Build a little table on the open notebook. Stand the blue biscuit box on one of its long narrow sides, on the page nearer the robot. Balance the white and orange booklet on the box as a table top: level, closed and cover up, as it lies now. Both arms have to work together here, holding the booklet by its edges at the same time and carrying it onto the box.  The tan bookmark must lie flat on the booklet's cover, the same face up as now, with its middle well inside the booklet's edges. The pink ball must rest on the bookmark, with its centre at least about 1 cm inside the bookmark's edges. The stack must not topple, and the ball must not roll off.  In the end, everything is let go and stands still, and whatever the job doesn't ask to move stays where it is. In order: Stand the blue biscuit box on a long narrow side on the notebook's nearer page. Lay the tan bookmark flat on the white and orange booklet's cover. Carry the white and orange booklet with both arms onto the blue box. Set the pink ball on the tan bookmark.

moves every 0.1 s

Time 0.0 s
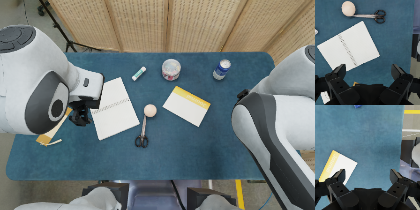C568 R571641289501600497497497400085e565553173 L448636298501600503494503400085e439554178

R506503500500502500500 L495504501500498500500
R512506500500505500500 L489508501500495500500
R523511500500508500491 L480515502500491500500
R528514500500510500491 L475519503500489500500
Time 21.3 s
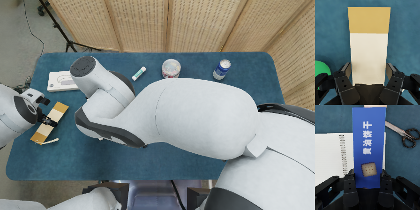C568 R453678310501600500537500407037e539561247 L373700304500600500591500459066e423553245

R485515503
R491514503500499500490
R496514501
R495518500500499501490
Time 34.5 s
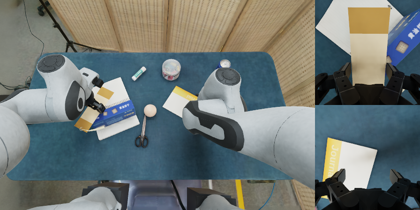C568 R551688310498600500469499405085e564547225 L435677314499600500589501455066e442545219

R534503498501506500500 L535502506500500499490
R534502499501507500500 L535502507
R534502499501507500500 L535502507500501500490
R534503498500506500500 L535502506
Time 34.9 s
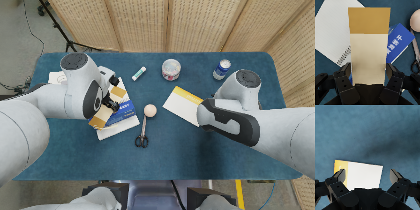C568 R566689310498600500459500409085e566547225 L450677316500600500589500454066e444545221

R534503498500506500500 L535502506
R533503499500506500500 L534502506
R534503500501506500500 L535502507500501499490
R526502500501505500500 L536502507
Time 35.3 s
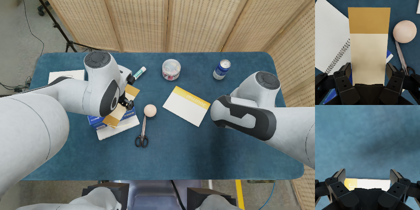C568 R580690309498600501451500413085e569547226 L465678319500600500588500453066e446546225

R519502500500504500500 L535502507
R507501500 L535502506
R502501501 L535502506500501500490
L535502506
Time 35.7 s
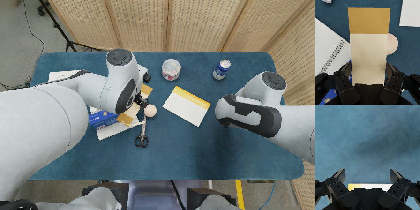C568 R583690309498600500449499414085e570547227 L480679321500600500588500452066e448547231

L534502506
L534502506
L534501506499501501490
L534502506
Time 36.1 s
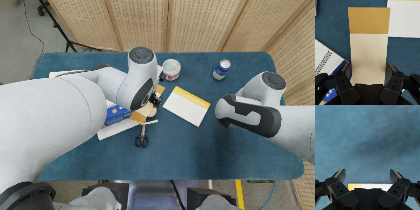C568 R583691309498600500449499414085e570548227 L494679323500600500587500451066e451549237

L535501507
L534502507
L534502506500501500490
L534502506
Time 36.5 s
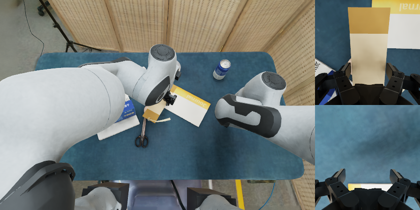C568 R583691309498600500449499414085e570548227 L508680325500600500587500450066e454552244

L535502506
L535501506
L535501506
L534503506500501500490
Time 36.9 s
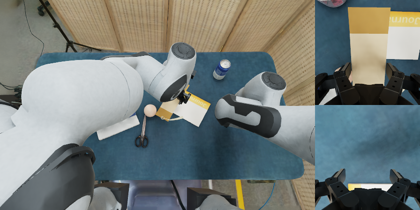C568 R583691309498600500449499414085e570548227 L523681327500600500587500450066e459555250

L534504507
L533509506
L532513506500501501490
L526522505
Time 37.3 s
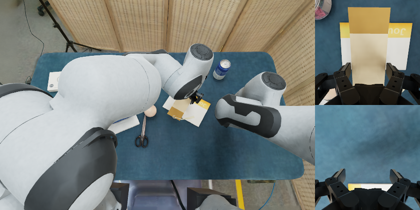C568 R583691309498600501449499414085e570548227 L536685329500600500586500449066e464561257

L519525505
L510518504
L506514503
L504512502
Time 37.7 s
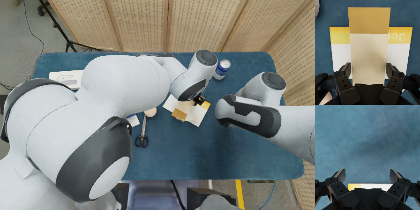C568 R583691309498600501449499414085e570548227 L540693330499600500586500449066e468566262

L504516502
L503515502
L502509502
L502506501
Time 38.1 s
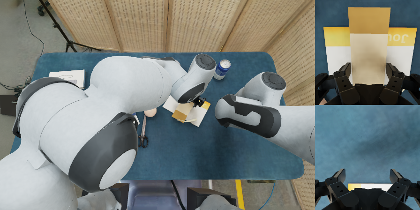C568 R583691309498600501449499414085e570548227 L541698330499600500586500449066e470569264

L501507501
L501508501
L501508502
L501507502
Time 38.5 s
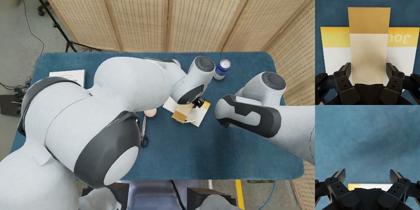C568 R583691309498600501449499414085e570548227 L541701330499600500586500449066e471570266

L501504501
L501502501
hold
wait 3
L501505500
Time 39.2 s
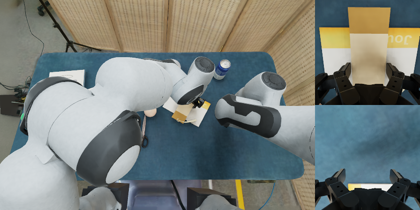C568 R583691309498600500449499414085e570548227 L542702331500600500586500449066e471571266

L501510500
L502514500
L502513500
L501509501
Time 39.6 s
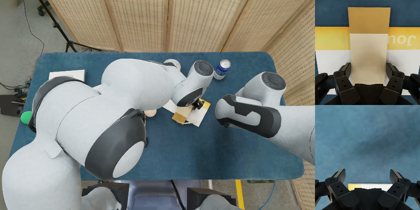C568 R583691309498600500449499414085e570548227 L542707330500600500586500449066e473573268

L500507501
L500504501500500500519
L501502500500500500519
L501500500500500500519
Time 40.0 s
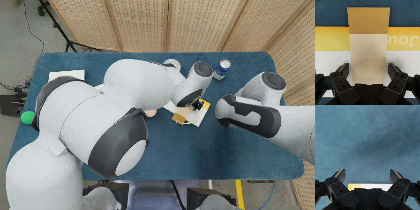C568 R583691309498600500449499414085e570548227 L542708330500600500586500449078e473574268

L500499500500500500511
L499493500
L500485500
L496480501499506500500
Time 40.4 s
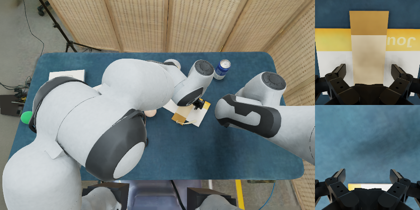C568 R583691309498600500449499414085e570548227 L542704331499600500585501447085e472573267

L492480501499511500500
L488490503499515499500
L488498504499518499500
L488502504499519499500
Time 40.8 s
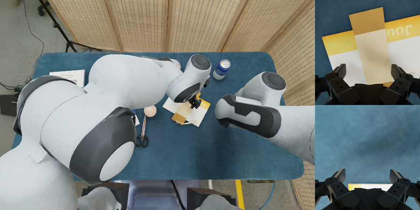C568 R583691309498600500449499414085e570548227 L538701333500600500570500429085e468570267

L488501506500519499500
L488500505500518499500
L489500504500518499500
L489500504500519500500
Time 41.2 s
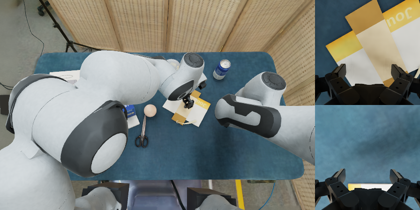C568 R583691309498600500449499414085e570548227 L533701335500600500548500412085e465570268

L488500505500519500500
L488500505500519499500
L488500505499519499500
L488501505499519499500
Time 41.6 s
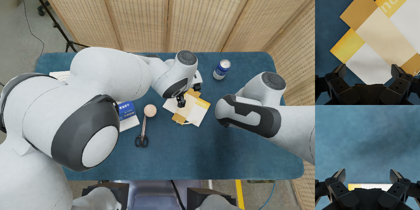C568 R583691309498600500449499414085e570548227 L528701337501600500521500402085e461570270

L488501505500519500500
R496502502 L488501505500518500500
R492504505 L488501505500518499500
R483508510 L489501505499519499500
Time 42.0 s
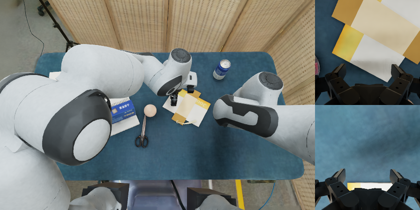C568 R580692310498600501449499414085e569548228 L523702340500600500493500400085e457570271

R479511514 L488501505499519499500
R477513515 L489501505500518499500
R481513513 L490500505500516499500
R488509509 L494500502500511500500
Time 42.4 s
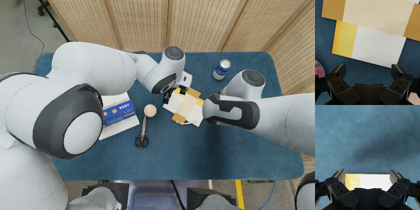C568 R572697315498600500449499414085e568550236 L518702342501600500469500405085e453570272

R494510506 L495500502499510500500
R497511503 L495500501500510500500
R497513503 L494500503500508499500
R497510503 L495501502500507499500
